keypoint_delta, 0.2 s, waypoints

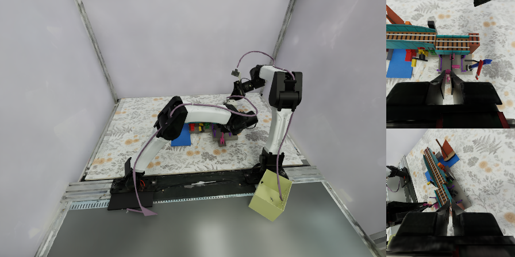R 211 524 799, -86 49 13, 36 40 84, 4. L 162 586 644, -10 49 87, 99 2 10, 13. Camera 707, 0 69 73, 100 0 0

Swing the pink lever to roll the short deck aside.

R500500500502502504498498496 L497491478501503498509504500
